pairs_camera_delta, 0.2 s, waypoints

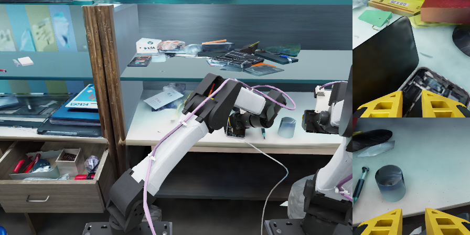R 438 12 800, 16 -1 99, 98 9 -16, 18. L 230 7 981, -34 0 94, 93 -18 33, 14. Camera 510, 0 -88 -48

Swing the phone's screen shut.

R: position x=+0 y=+0 z=+0 grip=+1 | L: position x=+3 y=-13 z=-8 rotation rx=+1.5 ry=+0.4 rz=-0.9 grip=-1
